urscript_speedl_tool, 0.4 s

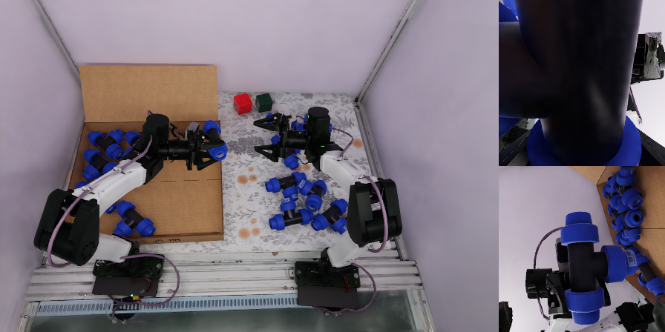R 81 746 531, -97 18 18, 12 95 -29, 92. L -37 743 474, 97 19 16, 15 -95 27, 55. Camera 989, 6 87 50, 100 -7 0

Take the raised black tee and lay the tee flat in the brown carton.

speedl(in_tool([0.021, 0.011, -0.034, -0.26, 0.31, 0.06]), a=5) # right
rq_move(0) # right
speedl(in_tool([0.086, -0.019, -0.080, 0.20, 0.45, -0.05]), a=5) # left
rq_move(146) # left
